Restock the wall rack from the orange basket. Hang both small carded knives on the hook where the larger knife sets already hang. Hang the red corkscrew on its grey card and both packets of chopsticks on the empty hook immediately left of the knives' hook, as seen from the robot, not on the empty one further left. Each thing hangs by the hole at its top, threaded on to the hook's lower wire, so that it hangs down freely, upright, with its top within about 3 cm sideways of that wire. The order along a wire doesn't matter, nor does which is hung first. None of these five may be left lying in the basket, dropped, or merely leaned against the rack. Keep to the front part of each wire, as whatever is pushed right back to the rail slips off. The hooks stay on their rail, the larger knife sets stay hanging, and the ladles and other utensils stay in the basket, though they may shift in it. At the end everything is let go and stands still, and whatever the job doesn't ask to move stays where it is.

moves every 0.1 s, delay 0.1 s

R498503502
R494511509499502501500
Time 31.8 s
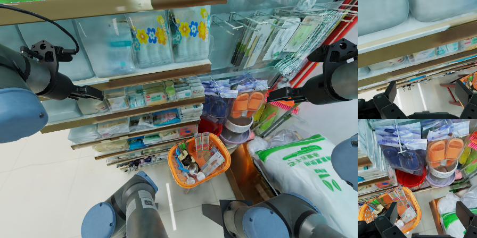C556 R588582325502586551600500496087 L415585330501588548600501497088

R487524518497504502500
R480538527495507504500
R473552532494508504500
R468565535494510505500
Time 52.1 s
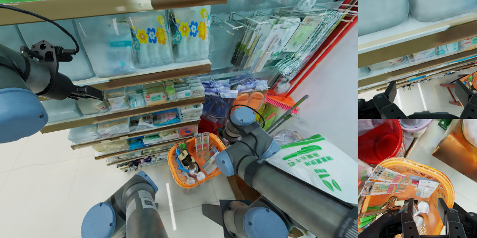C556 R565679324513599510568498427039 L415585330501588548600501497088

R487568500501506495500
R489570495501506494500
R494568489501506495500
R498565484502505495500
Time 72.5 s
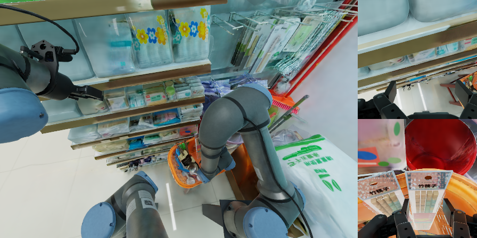C556 R551725351501588548599494508053 L415585330501588548600501497088

R500500500500500500460
R500500500500500500460
R500500500500500500460
R500500500500500500460
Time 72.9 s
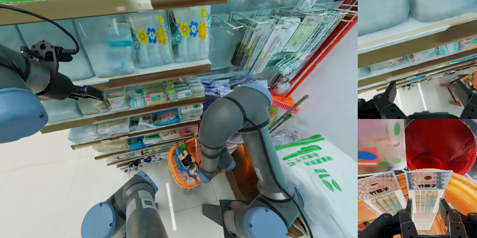C556 R551725351501588548599494508043 L415585330501588548600501497088

R500500500500500500460
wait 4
R500494501
R501488502
R501483504
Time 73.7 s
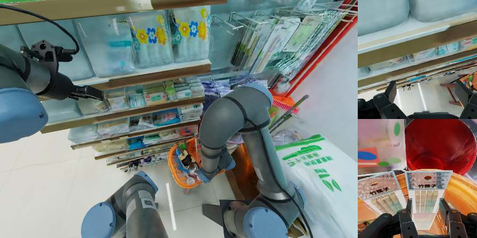C556 R551723351501588548599494508043 L415585330501588548600501497088

R501483504
R501487503
R501487502
R501486503
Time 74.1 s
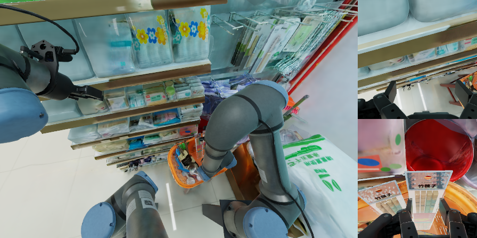C556 R552718352501588548599494508043 L415585330501588548600501497088

R501482504
R501483504
R501486502
R501493501
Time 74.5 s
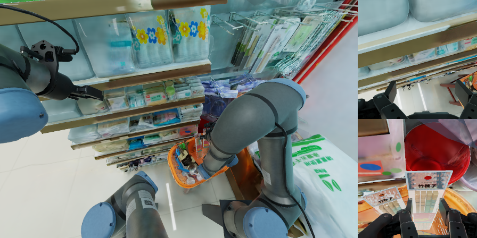C556 R552713354501588548599494508043 L415585330501588548600501497088

R501497500
hold
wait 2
R500496501
R499486504501499500490
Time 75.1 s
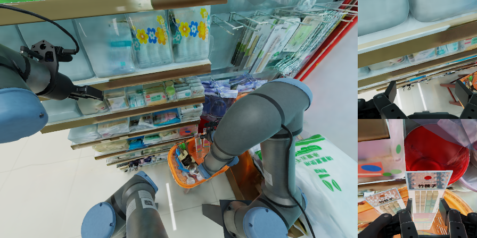C556 R552712354501588548599494508043 L415585330501588548600501497088

R497470508502499501490
R497454511503498501490
R498441511504499502490
R500431509505498502490
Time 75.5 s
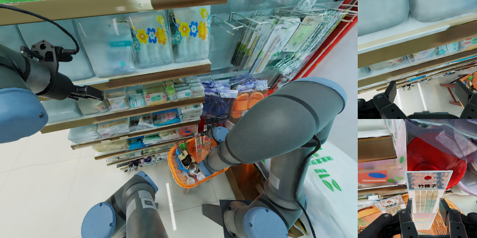C556 R551698357500587550599494510043 L415585330501588548600501497088

R503424505505498502490
R507421499505498502490
R511421494506498502490
R513424489506498502490
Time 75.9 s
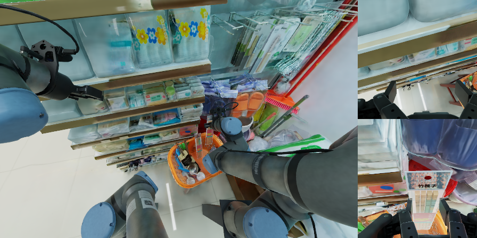C556 R553670357496583556599497512043 L415585330501588548600501497088

R516431484505498501490
R516440482504498501490
R514450483504499501490
R511463486503499501490
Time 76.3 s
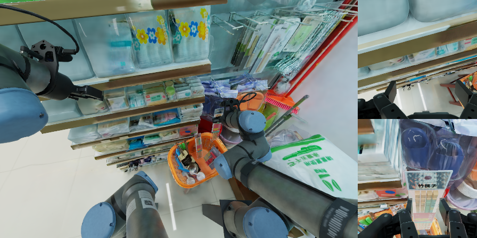C556 R559647351494580560599497514043 L415585330501588548600501497088

R507477490
R504490496
R501498499
hold
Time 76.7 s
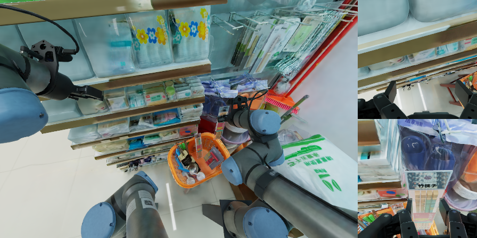C556 R561641349493579561599497515043 L415585330501588548600501497088

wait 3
R499495504501500500490
R499480514502499501490
R500458528503499503490
R504437541504498504490
R510419548506498504490
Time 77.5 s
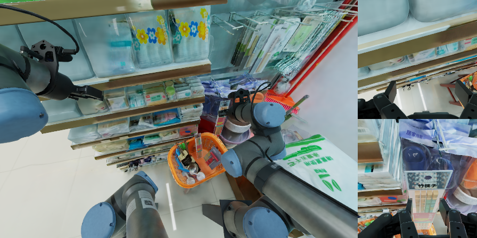C556 R561629357490576564599500516043 L415585330501588548600501497088

R517406551507497503490
R525398548508497503490
R531396542509496502490
R534400533509497502490
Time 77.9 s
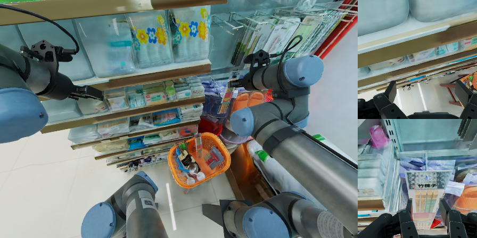C556 R569593375484569571598502520043 L415585330501588548600501497088

R532411524509497501490
R527431515507498500490
R518456508505499499490
R509481503
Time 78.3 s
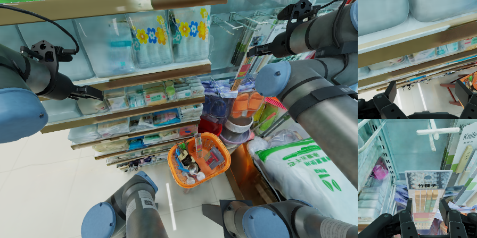C556 R579566381482562576597500523043 L415585330501588548600501497088

R502495501
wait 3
R500500504
R499500507
R498500509
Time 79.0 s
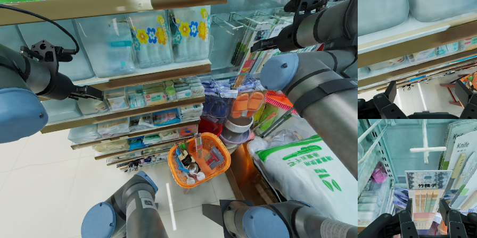C556 R579565383482562577597500523043 L415585330501588548600501497088

R498499507
R498499506
R498499506
R498499506
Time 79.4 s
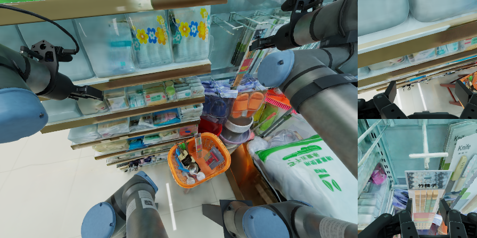C556 R578565385482562577597500523043 L415585330501588548600501497088

R498499506
R499500505
R499500505
R499500505
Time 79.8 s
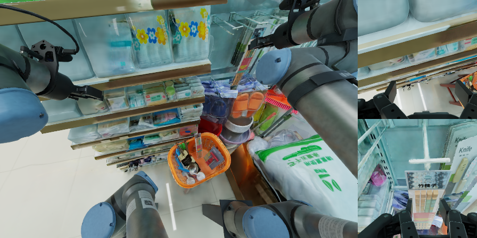C556 R578565387482562577597500523043 L415585330501588548600501497088

R499499504
R499500504
R499500503
R499500503
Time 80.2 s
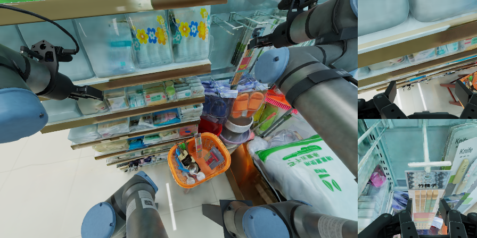C556 R578565388482562577597500523043 L415585330501588548600501497088

R499499502
R499500502
R499500503
R499500503
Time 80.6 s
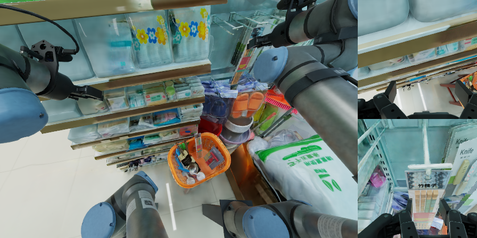C556 R578565389482562577597500523043 L415585330501588548600501497088

R499500503
R499500503
R499500503
R499500503
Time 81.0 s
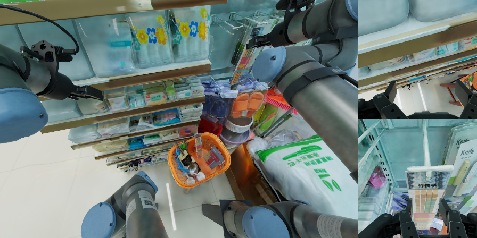C556 R577566390482562577597500523043 L415585330501588548600501497088

R499500503
R499500502
hold
hold
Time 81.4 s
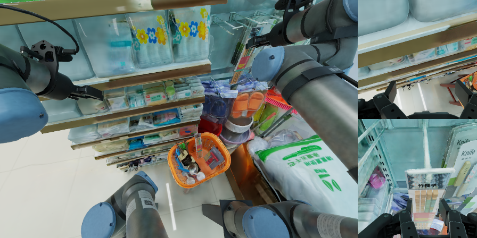C556 R577566391482562577597500523043 L415585330501588548600501497088

hold
R498500504
R498501508
R497502511
R498502511
R497502511
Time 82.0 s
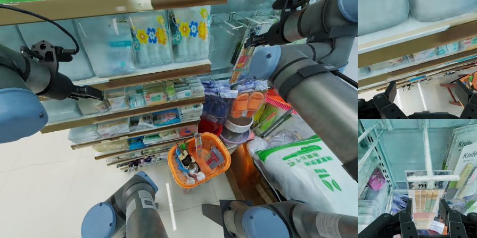C556 R576566394482562577597500523043 L415585330501588548600501497088

R498501511
R497501511
R498501511
R498501509
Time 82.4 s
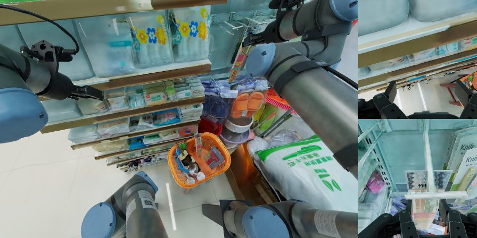C556 R575567398482562577597500523043 L415585330501588548600501497088

R499501507
R499500503
hold
R500500500500500501514
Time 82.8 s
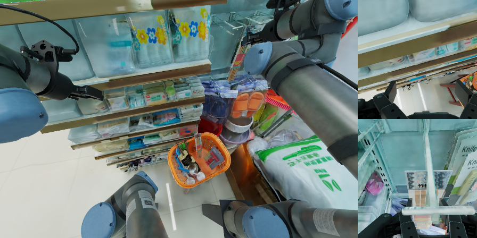C556 R575567399482562577597500523043 L415585330501588548600501497088

R500500500500500501510
R500500500500499500510
R500500500499500500506
hold
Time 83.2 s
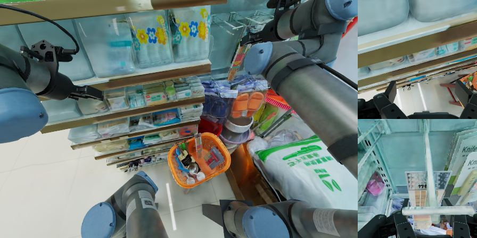C556 R575567399482562576597500523053 L415585330501588548600501497088

hold
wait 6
R501497496
R503493491
R503489487
